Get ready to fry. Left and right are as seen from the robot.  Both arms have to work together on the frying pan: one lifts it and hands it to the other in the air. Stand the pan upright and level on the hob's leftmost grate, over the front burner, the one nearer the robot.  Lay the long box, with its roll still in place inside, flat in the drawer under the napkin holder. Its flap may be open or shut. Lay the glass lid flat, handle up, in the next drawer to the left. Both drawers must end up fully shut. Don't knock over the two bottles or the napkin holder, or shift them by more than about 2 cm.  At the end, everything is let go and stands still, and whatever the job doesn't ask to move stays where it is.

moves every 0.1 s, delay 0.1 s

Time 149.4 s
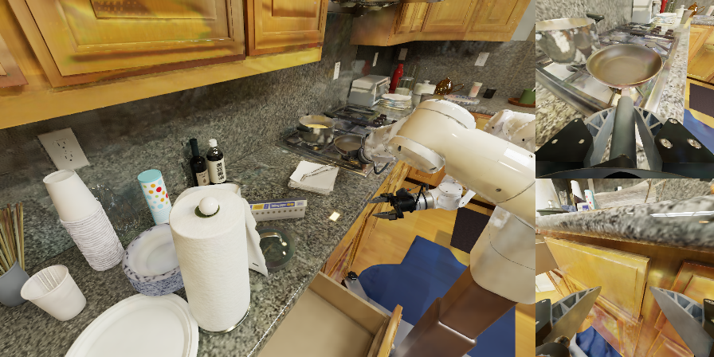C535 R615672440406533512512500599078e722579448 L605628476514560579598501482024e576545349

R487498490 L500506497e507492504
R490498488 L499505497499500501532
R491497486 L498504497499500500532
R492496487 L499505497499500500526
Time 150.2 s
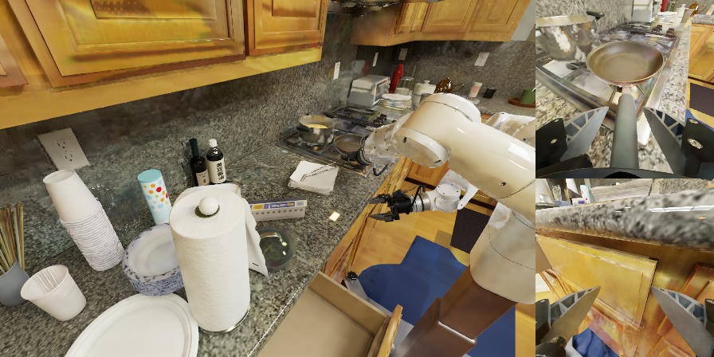C535 R611673439407534515516498599080e720582449 L605629476514560579598501482055e578543351

R493495487499497502500
R493495487499497502500
R493495487499497502500
R493495487499497502500
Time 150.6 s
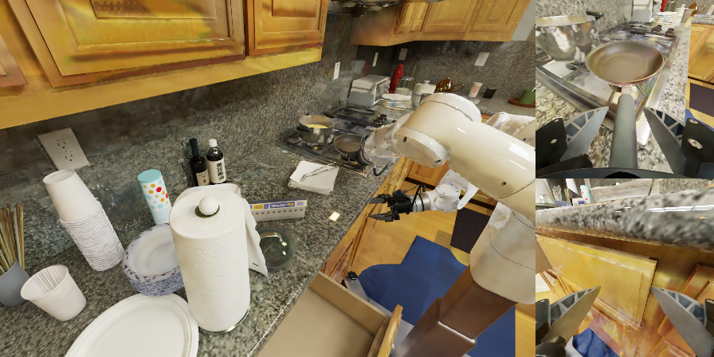C535 R611673439407534515516498599080e720582449 L605629476514560579598501482055e578542351

R493495487499496502500
R493495487498496501500
R493495487498496501500
R493495487499497502500
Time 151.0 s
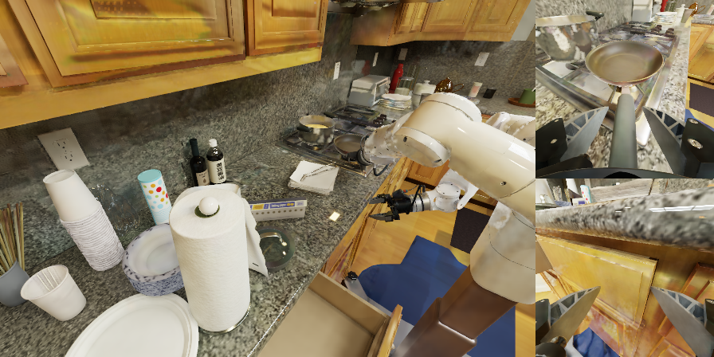C535 R611673439407534515515498599080e720582449 L605630476514560579598501482055e578542351

R493495487499497502500
R493495487499497502500
R493495487499496502500
R493495487499496502500
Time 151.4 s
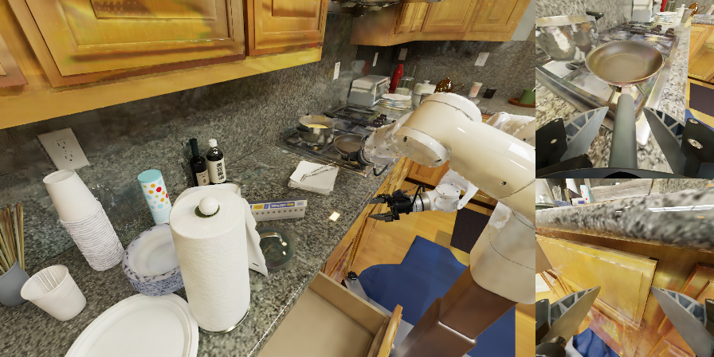C535 R611673439407534515515498599080e720582449 L605630476514560579598501482055e578542351

R496495484499497502500 L500496499
R499495482499497502500 L500493497
R506495476498496501500 L498483495
R512495471498496501500 L496475494
R520495464497497499500 L495467493
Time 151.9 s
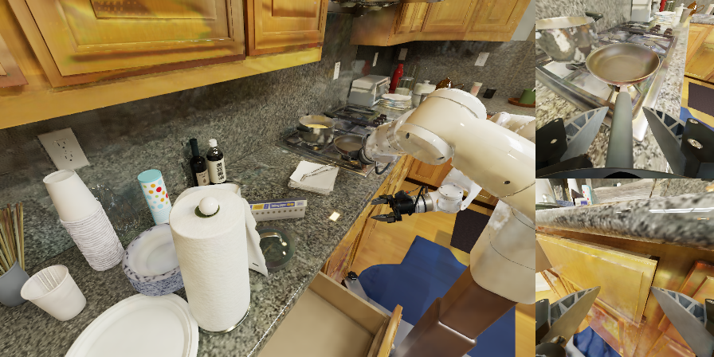C535 R613673437407534515515497599080e721582449 L606628474514561578598500482055e578540349

R524495460497497498500 L496463491
R527495457497497497500 L493464486498503501500
R528496457497496497500 L490467481496505503500
R529496456497496497500 L481471473492509505508
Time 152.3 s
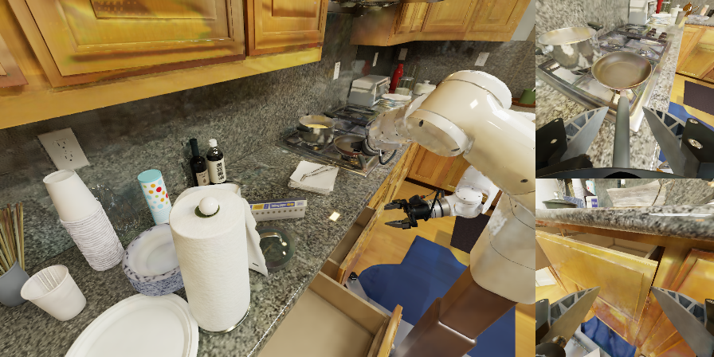C535 R626673427409539515516497599080e725578447 L604615468516564575598501479055e578531342

R529496456497497496500 L479475465488513506508
R529496456496497496500 L470476461487514508510
R529495456496497496500 L469479459486515509506
R529496456496497497500 L468481458485516509509
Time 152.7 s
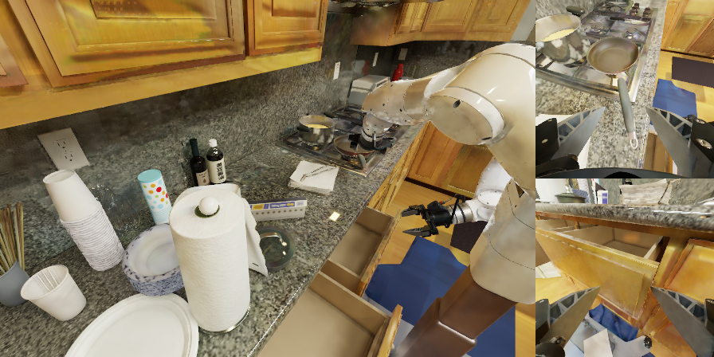C535 R639673416412545515515496599081e728576446 L598607451525579556591502458066e580522335

R529496456496497497500 L467482459485516509507
R526496460496497498500 L463487462486516511507
R522496464496497498500 L458492466487516512500
R515496473496497500500 L451498470490516512500
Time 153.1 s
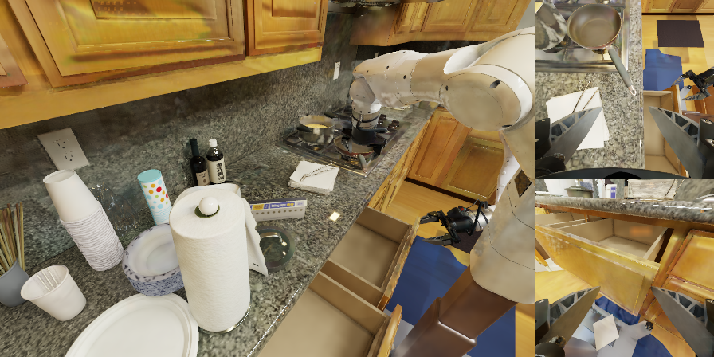C535 R651673406415550515515496599081e729576445 L587602435525591534578501438076e584517335

R510496480497497501500 L445503474492516513500e498510511
R510496492498497502500 L441507476492516513500
R511496503498497502500 L442509478493516512500
R518498502499496500500 L441510477493516512500
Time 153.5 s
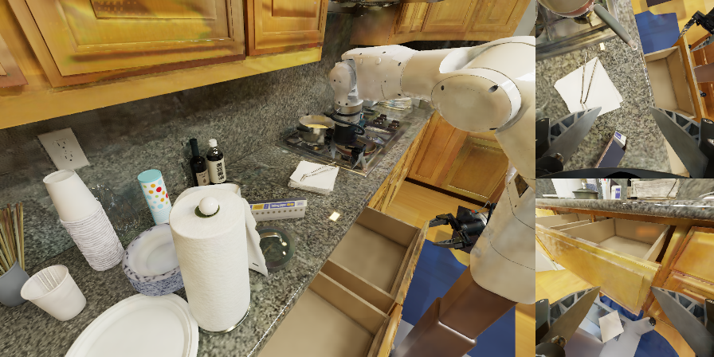C535 R657672401414550512514499599081e730576444 L566603423514598515559504419077e585520339

R524501498501495499500 L441509476493516513500
R524502488500494499500 L441509477493516513500
R521502484500495499500 L442509477493516512500
R506501480500497500500 L448509479494514511500
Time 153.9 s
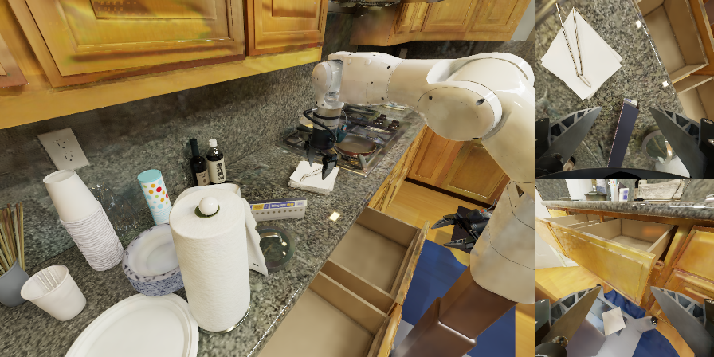C535 R666671398413550505506500600079e731573444 L539606412496600502532504405077e582526343

R493501476 L455508482495512510500
R488500480 L468505487497508506500
R490499485 L478503491498504504500
R495500494e503502497 L489501496
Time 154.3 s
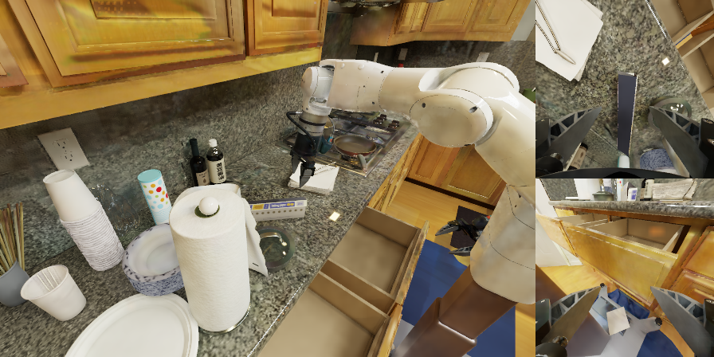C535 R664672390413550503504500600079e730578444 L524609405484599497516500401077e581529344

R498500498e504498498 L496501498
hold
L498500499
L498499500
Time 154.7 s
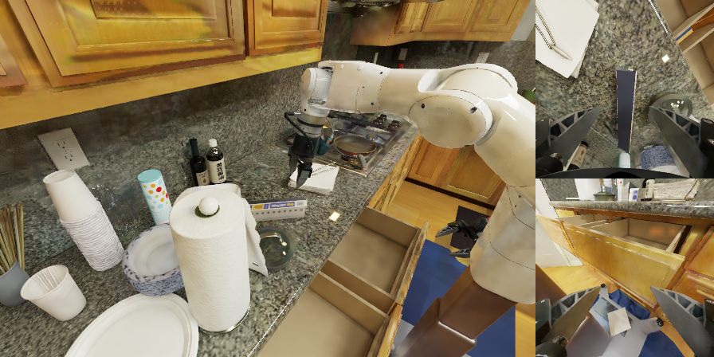C535 R663672389413550503504500600079e731579443 L522609405483598497515499401077e580529344

L498499500
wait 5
L497502499
L494503499500500501500
L488507498500500503500
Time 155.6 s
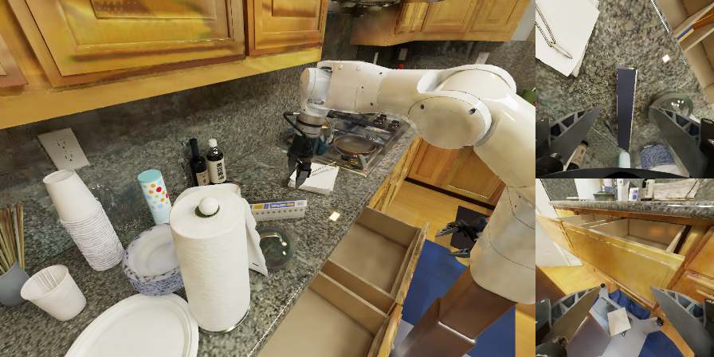C535 R663672389413550503504500600079e731579443 L521609404482598497515500401077e580529344

L484511497499501504500
L479515494499501505500
L475517495499501505500
L474518494498500505500
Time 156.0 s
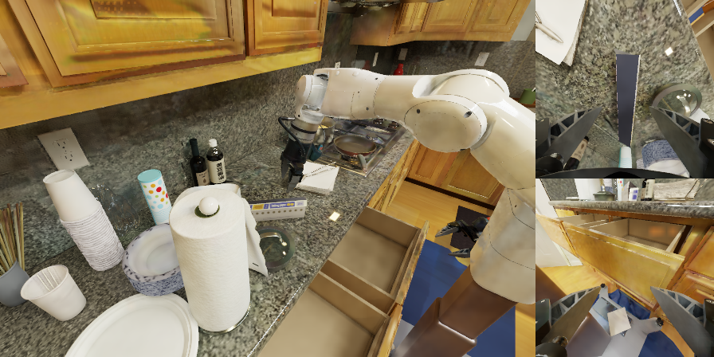C535 R663672389413550503504500600079e731579443 L513613403476597497514501401077e579532344

L473519494499500506500
L478516496499501505500
L482514496499501504500
L487510498499500503500
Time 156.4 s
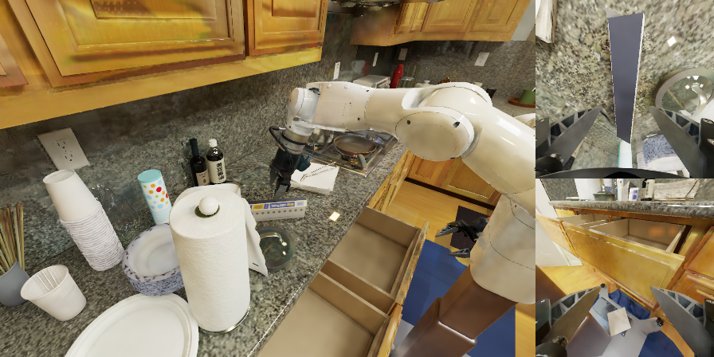C535 R663672389413550503504500600079e731579443 L503620401468595496513500401077e577536345

L493506498499500502500
L497502500
hold
hold
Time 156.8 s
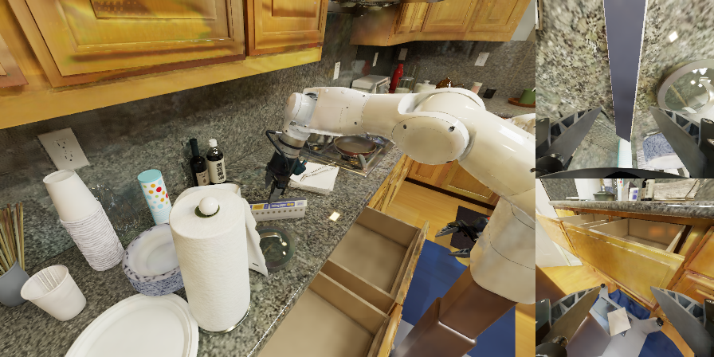C535 R663672389413550503504500600079e731579443 L500622401466594496513500401077e576538346

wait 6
L499504500
L498507500
L497516500
L495521500
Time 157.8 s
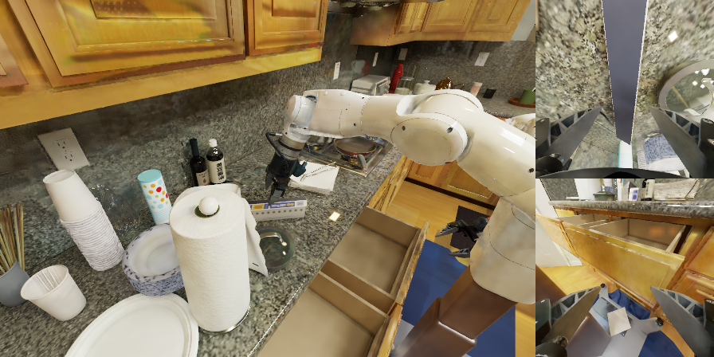C535 R663672389413550503504500600079e731579443 L500623401466594495513500401077e576539346

L495527499
L494529499
L495527499
L496523499
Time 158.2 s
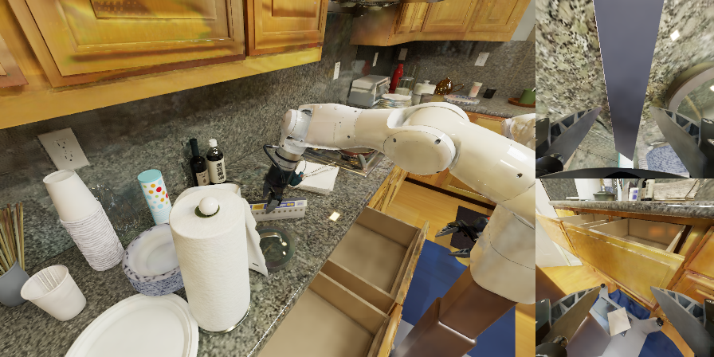C535 R663672389413550503504500600079e731579443 L498633401466594496513500401077e575545348

L497515499
L497510499
L498504500
L499502500
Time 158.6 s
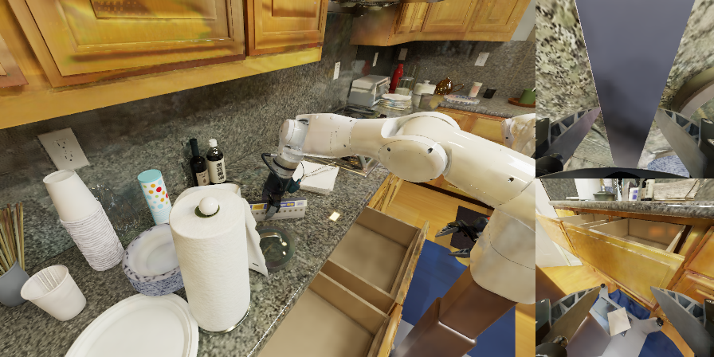C535 R663672389413550503504500600079e731579443 L496640400466594495513500401077e574550348

L499500501500499500464
L499500500500499500464
L500500501500500500478
L500500500500500500493
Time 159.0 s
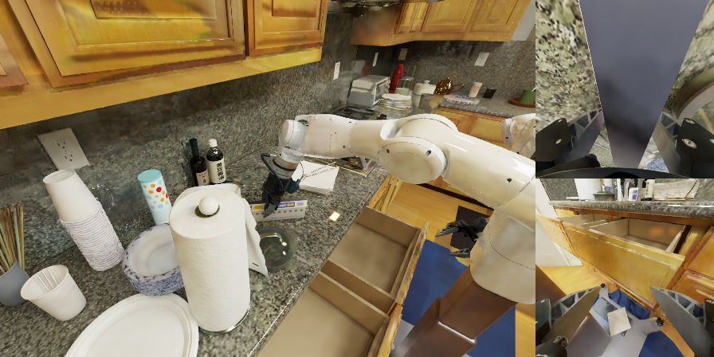C535 R663672389413550503504500600079e731579443 L496640400466594495514500401050e574551349

L500500500500500500493
L500500500500500500493
L502496500
L504492501
L506481501
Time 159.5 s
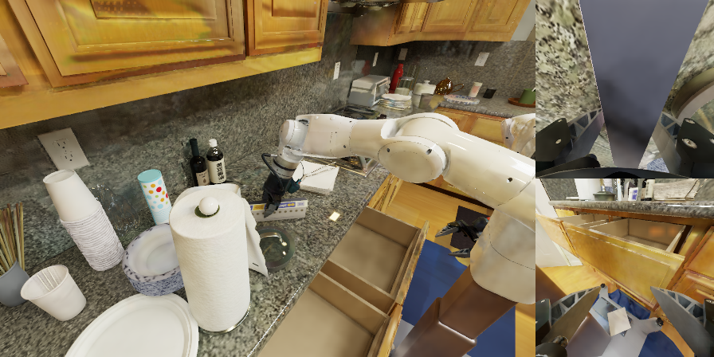C535 R663672389413550503504500600079e731579443 L496640400466594495513499401050e574550349

L507471502
L513467502
L520469501501498501490
L533477501501497500490
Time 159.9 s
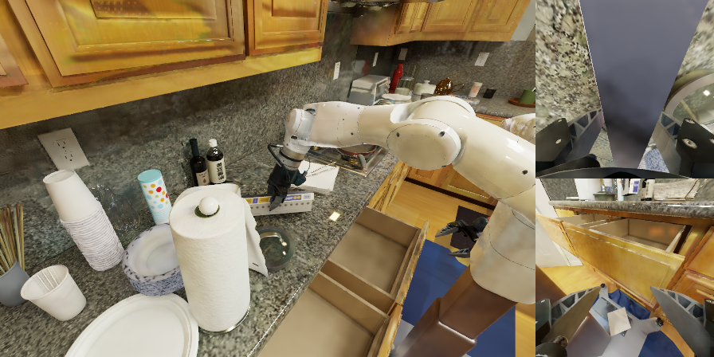C535 R663672389413550503504500600079e731579443 L503632401466594494514499401050e577540347

L541482500501496501490
L549488499500495501490
L553490500500495500490
L555492501500496500490
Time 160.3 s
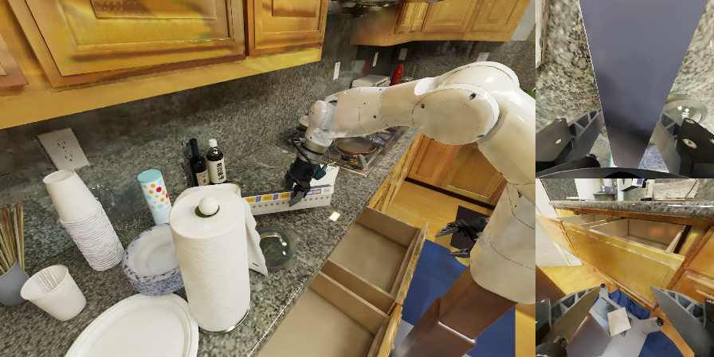C535 R663672389413550503504500600079e731579443 L517627400466594492521500402050e582528344

L554492500500496501490
L554493499500495501490
L554493499500495500490
L553495496500492500490
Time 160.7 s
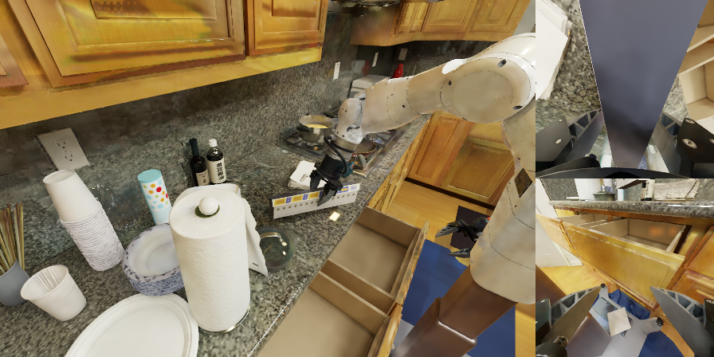C535 R663672389413550503504500600079e731579443 L543626399468594489530499405050e591518343

L553497493501489501490e513488496
L553499489500487501490e510491496
L554500488500486499490
L552501487500485500490
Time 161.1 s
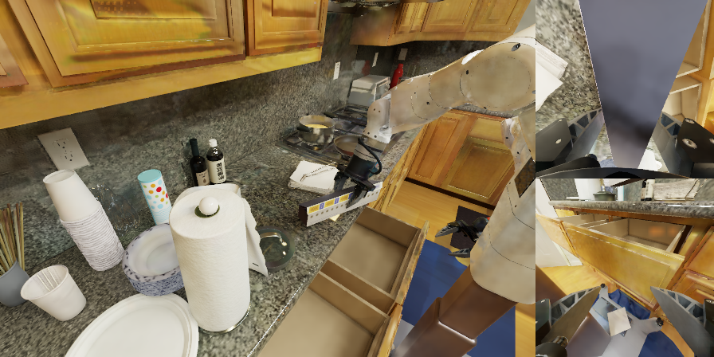C535 R663672389413550503504500600079e731579443 L565626395470594483548500412050e596513342

L552501487500485500490
L550504488500486500490
L548507489501487500490
L543513490500489500490e514499508
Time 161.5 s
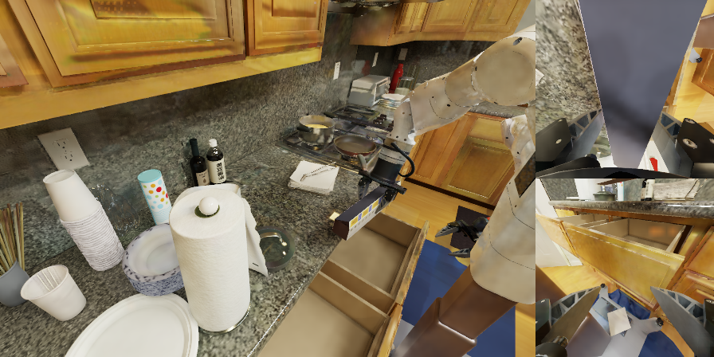C535 R663672389413550503504500600079e731579443 L585627389474594477567500426050e600512343

L540519490500491499490e516501512
L525523492500494501490
L518527494499496500490
L511530496e514509519
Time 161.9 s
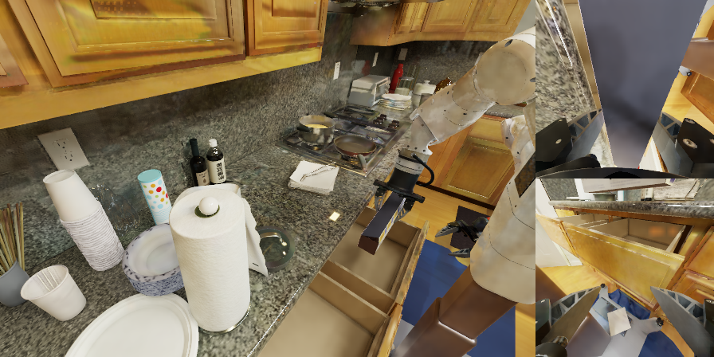C535 R663672389413550503504500600079e731579443 L599636386477594475575501434050e604513347

L505530498e520508519
L496520499
L497512500
L499506501
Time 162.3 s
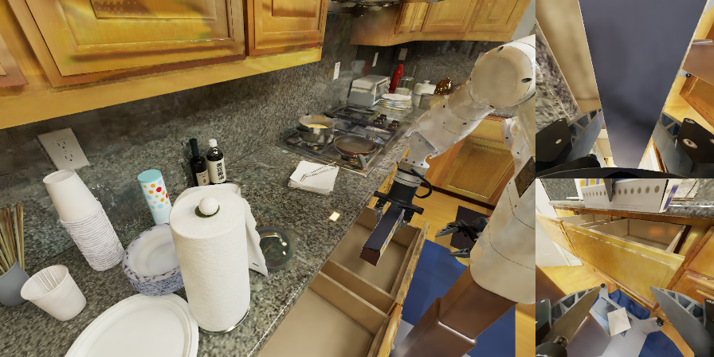C535 R663672389413550503504500600079e731579443 L601646385478594473576499435050e608516353

Le506499502
Le507498501
L498498501
L498498501
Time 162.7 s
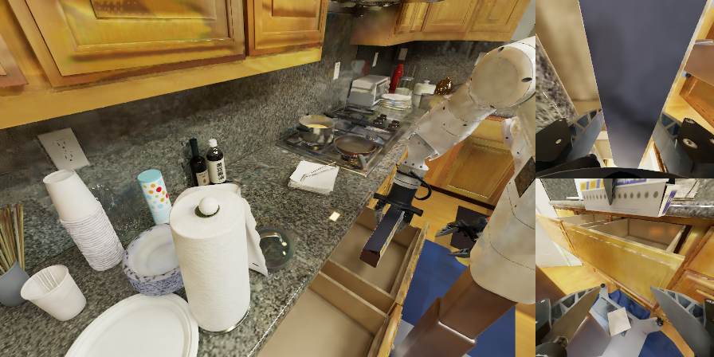C535 R663672389413550503504500600079e731579443 L602647385478594473576499435050e610517355

L499499501
L499499501
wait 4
L501503501
L501506502
L503514503
L505520504
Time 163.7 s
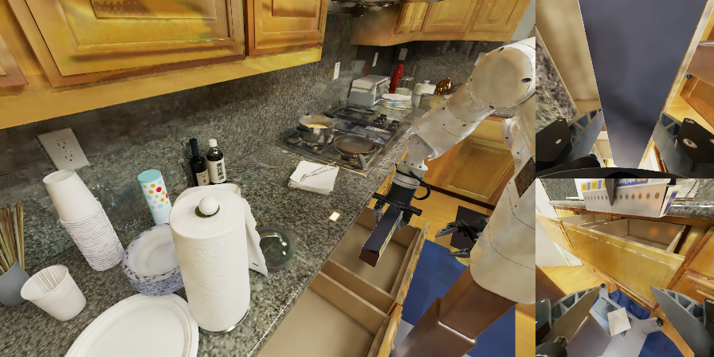C535 R663672389413550503504500600079e731579443 L601648386478594474576500435050e610518356

L506529503
L505535503
L504540500
L503543499
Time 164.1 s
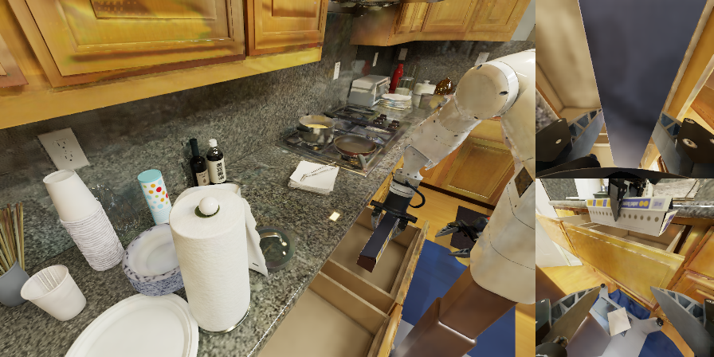C535 R663672389413550503504500600079e731579443 L603658388478594474576500435050e610524361

L503545497e481539515
L503547497e478542513
L506545496
L505542496
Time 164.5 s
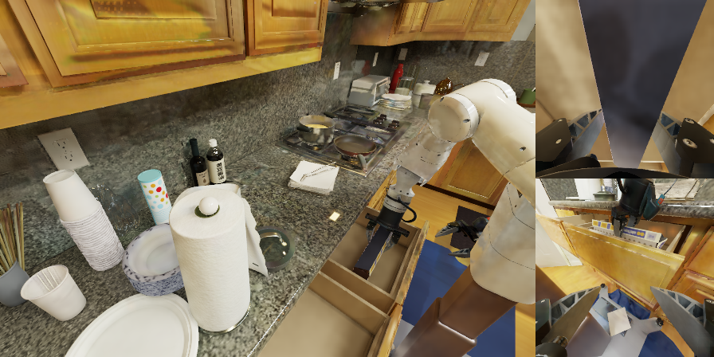C535 R663672389413550503504500600079e731579443 L602675389477594474576501435050e605538367

L504534497e490533506
L504529497
L503520498
L502514498
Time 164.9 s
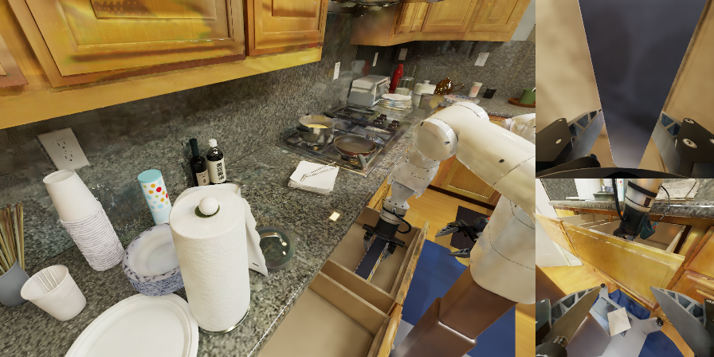C535 R663672389413550503504500600079e731579443 L603689388478594474576500435050e602551370

L502509499
L502506499
L501503500500500500524
L501502500500500500524
